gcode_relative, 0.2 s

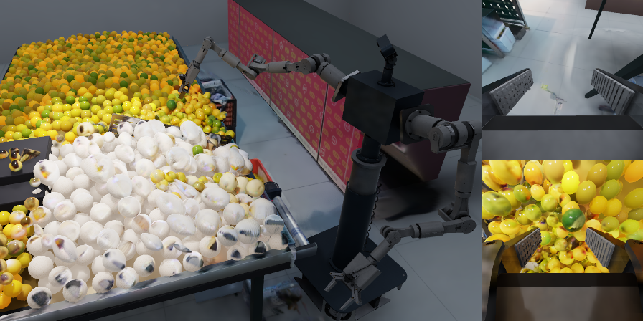R 616 -855 234, 46 -21 -86, -33 -94 5, 66. L 537 436 -95, 76 -1 -65, 1 -100 2, 81. Base. Head -37 34. Camera 1270 1063 1150, -39 -73 -56, -88 48 0

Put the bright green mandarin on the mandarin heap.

T1 G91 G1 X-7.9 Y51.0 Z8.8 A1.5 B0.8 C-3.6 S68.5
